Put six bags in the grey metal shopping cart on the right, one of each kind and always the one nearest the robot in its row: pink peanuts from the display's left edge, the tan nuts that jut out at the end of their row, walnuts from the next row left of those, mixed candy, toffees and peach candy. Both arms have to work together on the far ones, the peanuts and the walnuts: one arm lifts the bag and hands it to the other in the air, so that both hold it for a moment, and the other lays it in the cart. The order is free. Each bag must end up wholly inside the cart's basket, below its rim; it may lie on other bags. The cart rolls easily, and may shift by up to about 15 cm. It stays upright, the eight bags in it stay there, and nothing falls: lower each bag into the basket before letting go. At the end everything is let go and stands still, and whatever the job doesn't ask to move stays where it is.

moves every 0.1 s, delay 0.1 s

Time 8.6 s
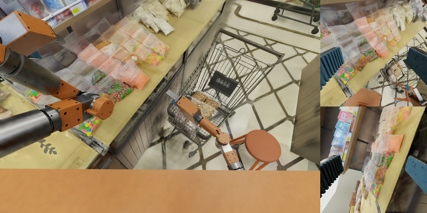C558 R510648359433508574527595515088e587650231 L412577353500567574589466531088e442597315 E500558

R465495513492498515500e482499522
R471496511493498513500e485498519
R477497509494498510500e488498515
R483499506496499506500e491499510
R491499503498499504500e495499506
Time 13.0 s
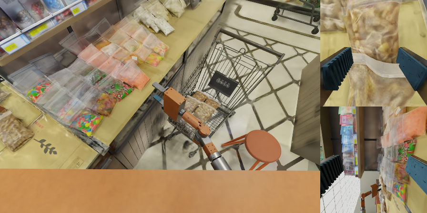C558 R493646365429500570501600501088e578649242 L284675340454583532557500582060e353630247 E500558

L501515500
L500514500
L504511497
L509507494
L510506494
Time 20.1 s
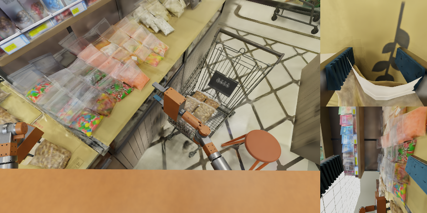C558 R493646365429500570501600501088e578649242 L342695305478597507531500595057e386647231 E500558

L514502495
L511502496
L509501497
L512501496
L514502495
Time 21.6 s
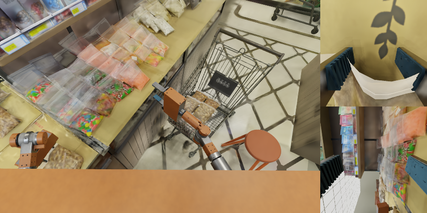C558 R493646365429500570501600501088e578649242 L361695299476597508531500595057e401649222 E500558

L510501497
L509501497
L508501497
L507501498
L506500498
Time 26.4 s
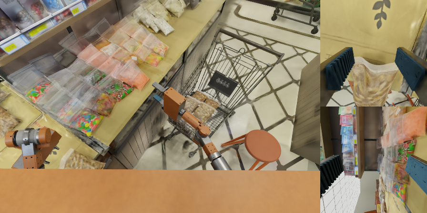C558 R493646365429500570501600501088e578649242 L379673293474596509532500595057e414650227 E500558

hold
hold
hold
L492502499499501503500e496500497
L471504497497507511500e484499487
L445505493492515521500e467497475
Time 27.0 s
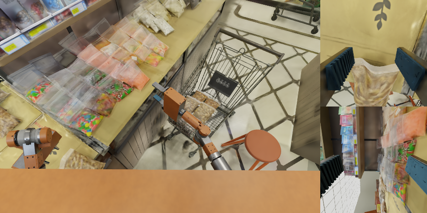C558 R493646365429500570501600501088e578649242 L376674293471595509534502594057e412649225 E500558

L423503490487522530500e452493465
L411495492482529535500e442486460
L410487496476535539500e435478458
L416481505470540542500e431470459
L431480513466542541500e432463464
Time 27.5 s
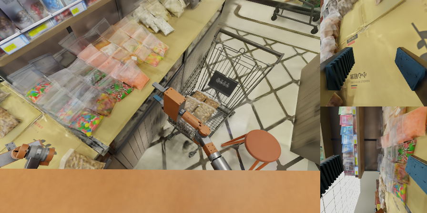C558 R493646365429500570501600501088e578649242 L333670292423563513558559557057e385642207 E500558

L449482521465543539500e436459470
L469491522466540534500e445459478
L483499519469534529500e454462486
L493504514475526522500e466471493
L497504508485515512500e481483497
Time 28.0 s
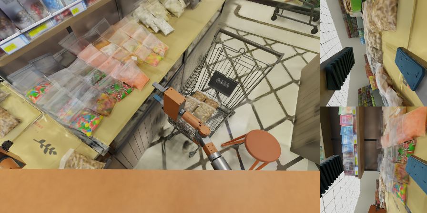C558 R493646365429500570501600501088e578649242 L313665303417527549516595474057e357624194 E500558

L499502502495505504500e494494499
hold
hold
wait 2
L496499500499501503500e498498499
L486494499494505509500e492491497
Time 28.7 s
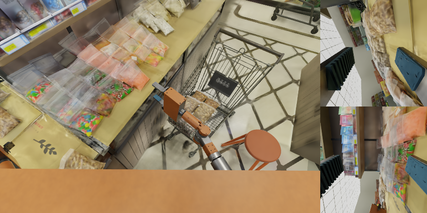C558 R493646365429500570501600501088e578649242 L312665304420525554505593465057e351618193 E500558

L474489500488510516500e483480494
L463484500481514525500e475469494
L456481503474518532500e469461496
L453480507468522538500e465453500
L450481510463524543500e462446507
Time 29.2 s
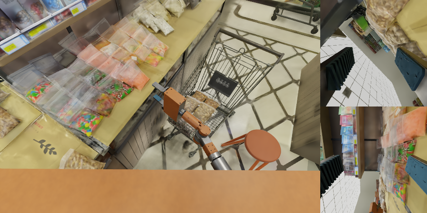C558 R493646365429500570501600501088e578649242 L295658306428512568456567441057e340604192 E500558

L449486515458526546500e462442516
L448490519454528549500e463441525
L447495520451528550500e467443535
L445501523449527552500e471448547
L443502527450527552500e477458556
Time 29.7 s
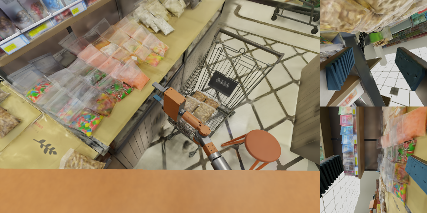C558 R493646365429500570501600501088e578649242 L267653314454528584417452470057e322575205 E500558

L442502529452524550500e484469562
L445502534453523549500e490480567
L451503535456520545500e496494566
L458505535459517542500e502505565
L468508531463514536500e507515558
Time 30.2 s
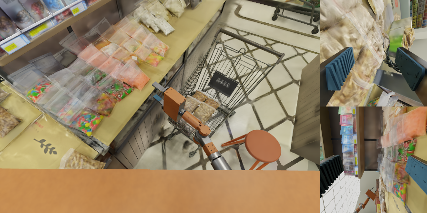C558 R493646365429500570501600501088e578649242 L236654330447555564494421562057e315563237 E500558

L479512529466512531500e511523553
L482514518469508528500e514529543
L492520513474506523500e516530538
L497522506477505518500e516529529
L500519501482503513500e514525520
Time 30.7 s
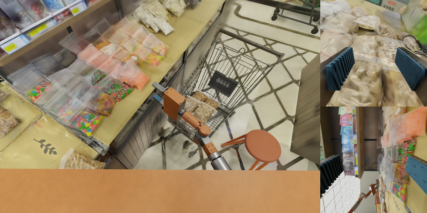C558 R493646365429500570501600501088e578649242 L224662340424552540537485592057e321575262 E500558

L502515498487502509500e510518513
L502510499493501504500e506511507
L500504499497500501500e503505503
hold
hold
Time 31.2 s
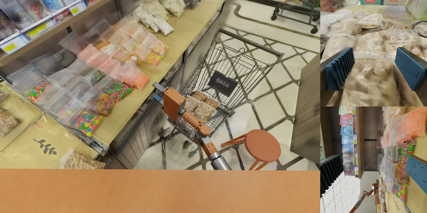C558 R493646365429500570501600501088e578649242 L225666339421550534540500592057e325582267 E500558

hold
hold
L496505501499500498500
L493509503498500495500
L494508503498499495500
L495504502499499497500
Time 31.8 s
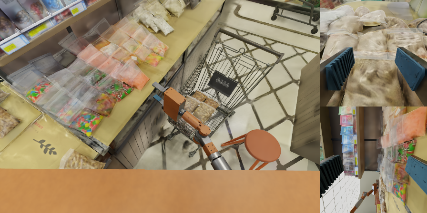C558 R493646365429500570501600501088e578650242 L222668339423556532538500592057e327586269 E500558

L496504503499500498500
L496504501
L495506499498500498500
L496508502498500495500
L496508503499500496500
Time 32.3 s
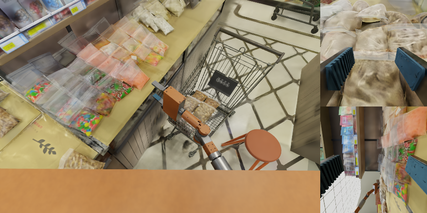C558 R492644365429499570500600500088e579650243 L220669340426559531539501592057e331594272 E500558

L495506502499500498500
R501497500 L496506502499500498500
R500494500 L496506503499500497500
R501494500 L496506503
R502493501 L496505502500500498500
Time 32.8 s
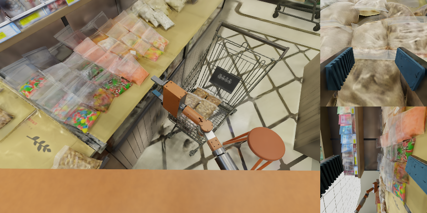C558 R492634364428500570500600501088e581650245 L219659340429564529539500592057e331588272 E500558

R502493502 L496504501
R501494501 L496504502499500498500
R503494501e483521501 L497504502
R503494502 L497503502
R503495502 L498503501500500498500
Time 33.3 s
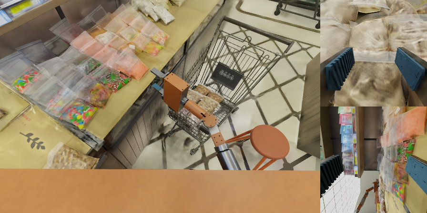C558 R491619368429499570500600501088e575645249 L215647347432567529540500592057e326578278 E500558

R502493500e481519503 L498502501
R502494501e481520504 L497503501
R502496501 L498503501500500499500
R502496501 L498503501e499510503
R501493501e481518507 L498503502499500499500
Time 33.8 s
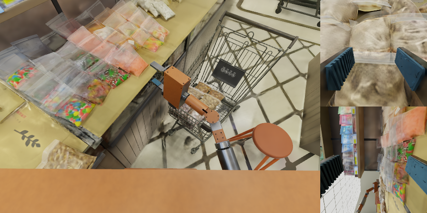C558 R494616367429499571500600501088e573650248 L217645347433568529540500592057e326578277 E500558

R502494501e481522508 L498504502
R502496501 L498503501500500499500
R501496500 L499503502500500498500
R501495500 L498502501
R502493501 L498503501
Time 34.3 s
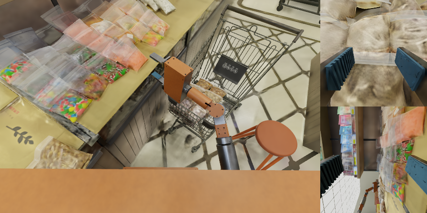C558 R490607366430500572501600501088e561648249 L213636350435570529541500591057e320573277 E500558

R502493501 L498503501500500499500
R501492500e481516514
R501493500e485512511
R501494500
R501493500
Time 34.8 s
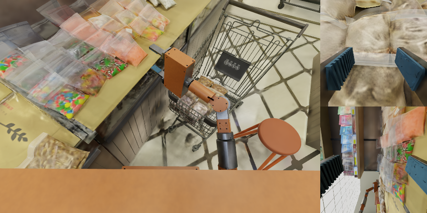C559 R493597364429500570500600501088e563644251 L216627341435571528539500592057e324567271 E500558

R500494500
R500495500
R500497500
hold
hold
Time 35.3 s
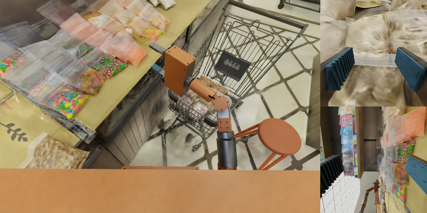C559 R493595364429500570501600501088e562644252 L216627341435571528539500592057e324567271 E500558

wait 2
L500502500
L500503500
L500503500
L500503500
L499503500
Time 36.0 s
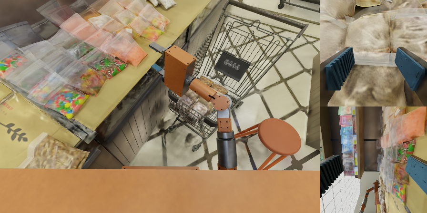C559 R493595364429500570501600501088e562644252 L216627341435571527539500592057e324567271 E500558

L499503500
Re502497496 L500504500
Re502493495 L500503500
R500498500e502493497 L500502500
Re503493496 L500503500
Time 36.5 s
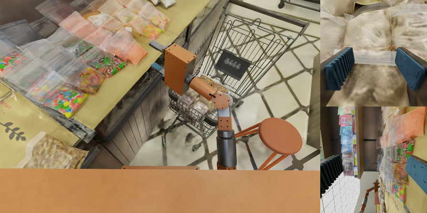C558 R491594367430500571501600501088e557644255 L214628348436571528540500592057e321567276 E500558

Re503492496 L500503500
Re498500501 L499502499
Re499500501 L499502499
L500503500
L500504500
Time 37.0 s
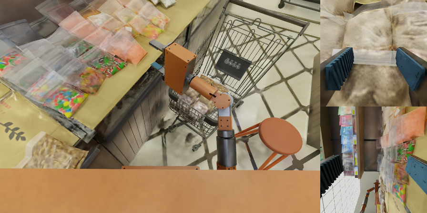C558 R491594367430500571501600501088e557644255 L214628348435571528540500592057e321566276 E500558

L500504500
L500503500
L500503500
L499504500
L499504500
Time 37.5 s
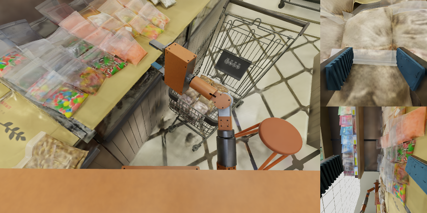C558 R491594367430500571501600501088e557644255 L213629348435570529540500592057e321567276 E500558

Re498504502 L500504500e499501500
L500500500
R500498499 L500500500
R500498500 L501502501
hold
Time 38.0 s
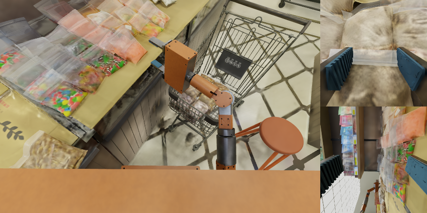C558 R491590363429500571501600501088e557642253 L213626341435570528540500592057e321563270 E500558

hold
L505502496
L509503492
L506501495
L507501496500500498500
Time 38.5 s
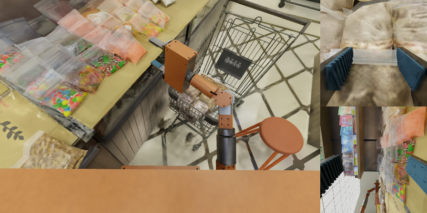C558 R491590363429500571501600501088e556642253 L215626340435570528540500592057e318560264 E500558

L511502494499500496500
L512501494499500496500
L512501494499500497500
L513502494499500496500
L513502494499500496500
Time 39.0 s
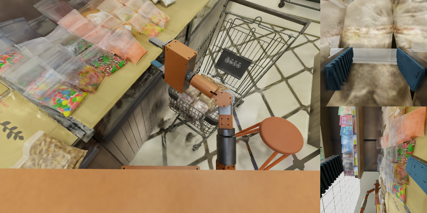C558 R491590363429500571501600501088e556642253 L221627337439575527540500592057e316557258 E500558

L512503494499499497500
L509502496499499497500
L509502496
L509503496500500498500
L509503496500500497500
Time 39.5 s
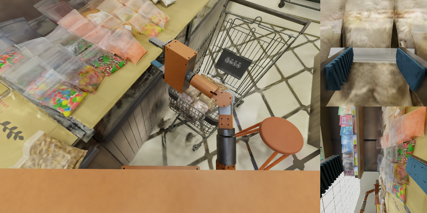C558 R491590363429500571501600501088e556642253 L226628334442578525540501592057e315556254 E500558

L508503496
L507503497499500498500
L506503497
L505502498
L505502497500499498500
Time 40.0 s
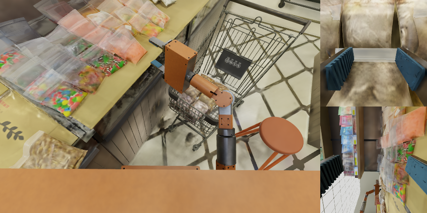C558 R491590363429500571501600501088e556642253 L230629332445580524540501591057e314557251 E500558

L505502498
L504502499
L504502498
L504502498500500499500
L503502498
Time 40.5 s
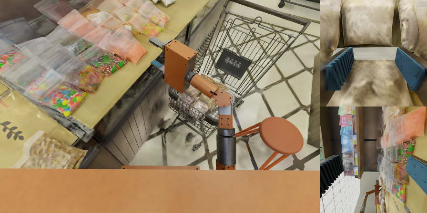C558 R491590363429500571501600501088e556642253 L233629331446581523540500592057e314557249 E500558

L502502498
L502501499500500499500
L502501499
L502502499
L503502499499500499500
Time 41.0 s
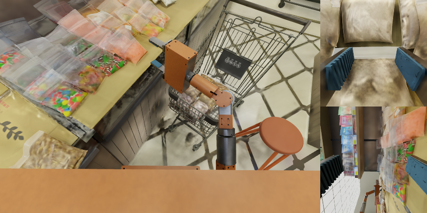C558 R491590363429500571501600501088e556642253 L234630330447582523540500592057e314557248 E500558

L503501499
L502501500
L502502499
L502502498
L502501499500499499500
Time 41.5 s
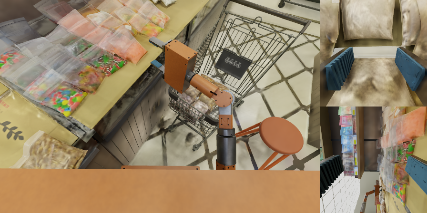C558 R491590363429500571501600501088e556642253 L235630330448582522540501592057e314557247 E500558

L503501499
L502501499
hold
hold
hold
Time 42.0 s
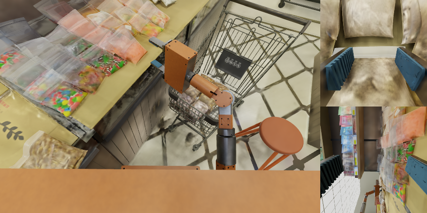C558 R491590363429500571501600501088e556642253 L236630329448583522540500592057e313557246 E500558

hold
L505502497500500499500
L511502495500500498500
L513502494
L512502494499500498500
L512502493
L511501494500501499500
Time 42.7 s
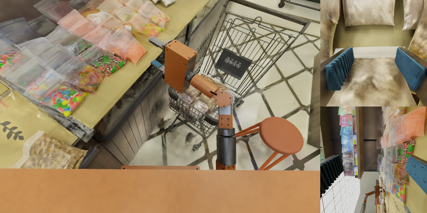C558 R491590363429500571501600501088e556642253 L241631326451585521539500592057e313558242 E500558

L512502494500501498500
L510502495
L509501495499500499500
L511501493499501498500
L512501493
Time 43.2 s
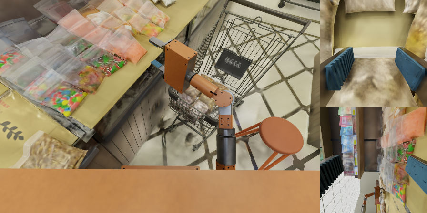C558 R491590363429500571501600501088e556642253 L247631323454586521540500592057e313560237 E500558

L512501493499501499500
L512501493
L512501494500501499500
L511501494500502498500
L510501494
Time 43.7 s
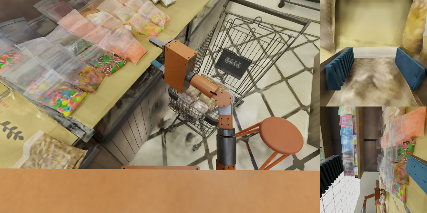C558 R491590363429500571501600501088e556642253 L254632320456587521542500591057e313562231 E500558

L511501494499501499500
L512501493499501498500
L512500493
L512500494499501499500
L512501494499502498500
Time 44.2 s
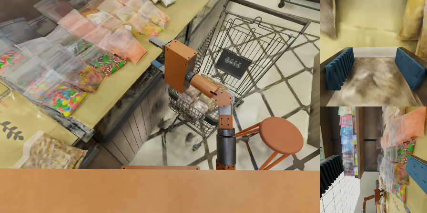C558 R491590363429500571501600501088e556642253 L260632316459589520543500590057e313564226 E500558

L510501494
L510501494
L511501494499501499500
L512501493499502498500
L512501493
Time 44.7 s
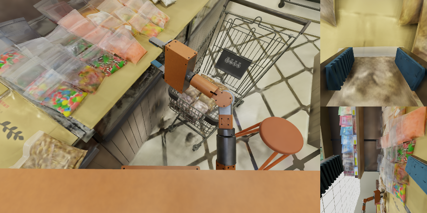C558 R491590363429500571501600501088e556642253 L266632313461590520545500589057e313565222 E500558

L512501493499501499500
L512501493499501498500
L510501495
L510501495499501499500
L511501494499502499500
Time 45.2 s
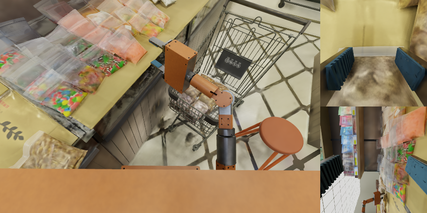C558 R491590363429500571501600501088e556642253 L272632309464591519547500588057e314566218 E500558

L512501493
L512501492500501498500
L512501493499501498500
L512500494499502499500
L510500495
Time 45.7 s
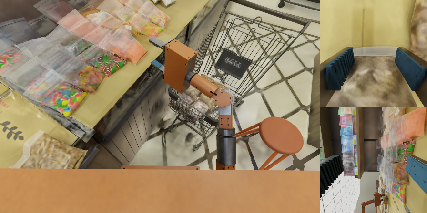C558 R491590363429500571501600501088e556642253 L279632306467592519549500587057e315567215 E500558

L509502493499500498500
L511502492
L512502493499500498500
L512502492499500498500
L512502492499501498500
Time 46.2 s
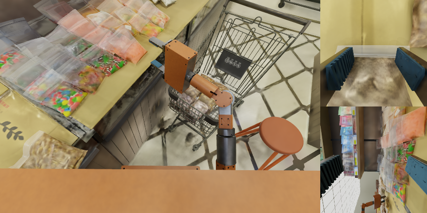C558 R491590363429500571501600501088e556642253 L285632302470594518550499587057e316568211 E500558

L511502492498501498500
L511502492498500498500
L510502494
L510502494499500498500
L511502492
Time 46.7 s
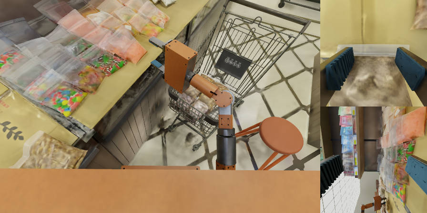C558 R491590363429500571501600501088e556642253 L291633298473595516550500587057e316568209 E500558

L511502492499500498500
L511502492499500497500
L511501493499501498500
L511502492499500498500
L511502493499500498500
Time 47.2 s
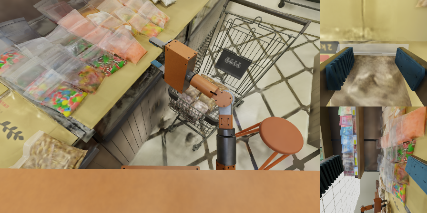C558 R491590363429500571501600501088e556642253 L297634294477596514550500587057e317569206 E500558

L510502494
L510502493499500498500
L511502492499500497500
L511502493499500498500
L511502492498500498500
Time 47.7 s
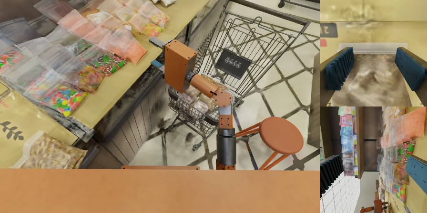C558 R491590363429500571501600501088e556642253 L303634290481597512550499587057e318569204 E500558

L511501492
L511502493499501498500
L512502492
L510501493499500498500
L509502493
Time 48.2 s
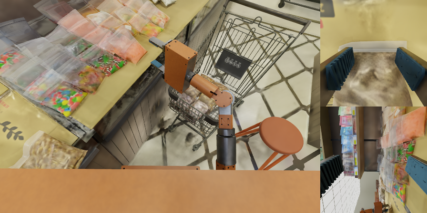C558 R491590363429500571501600501088e556642253 L309635286485598510551500586057e319570201 E500558

L511502493499500498500
L512502492
L511501493499500498500
L511501492498500497500
L511502492
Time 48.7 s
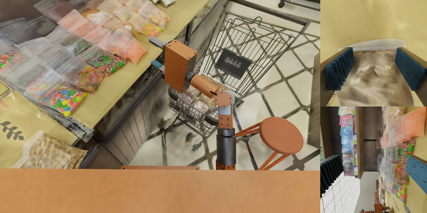C558 R491590363429500571501600501088e556642253 L315636281488599507550499586057e320570199 E500558

L511502493499501498500
L510502493
L510502493499500498500
L511502492
L511501493499501498500
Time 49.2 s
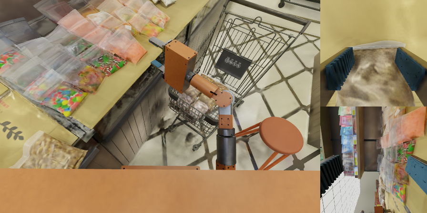C558 R491590363429500571501600501088e556642253 L321636278492600506551499586057e320570196 E500558

L512501492498501498500e501495496
L512502492499500498500e501495496
L512502492499500498500
L511502492498500498500
L510502493
